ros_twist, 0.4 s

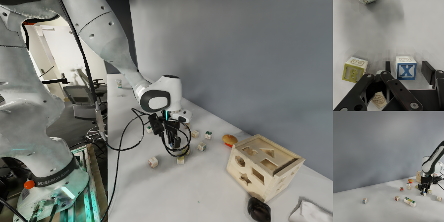R 444 -139 23, 0 0 -100, 30 95 -1, 55. Camera 163 -496 450, 52 73 -45, 81 -59 -4

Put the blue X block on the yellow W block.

twist: {linear: {x: 0.000, y: 0.000, z: 0.000}, angular: {x: 0.00, y: 0.00, z: 0.00}}
gripper: {position: 0.056}
